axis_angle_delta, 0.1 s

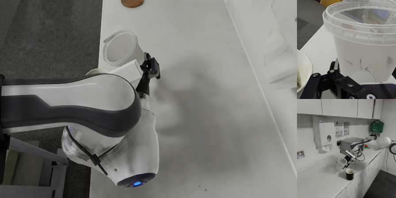R 725 315 122, 0 97 -25, 89 11 43, 81. Camera 745 -30 546, 3 45 -89, 100 -7 0

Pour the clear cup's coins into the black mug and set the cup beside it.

position: 1.2 0.3 -2.1; rotation: -0.20 0.97 0.11 14.8; gripper: 4.0
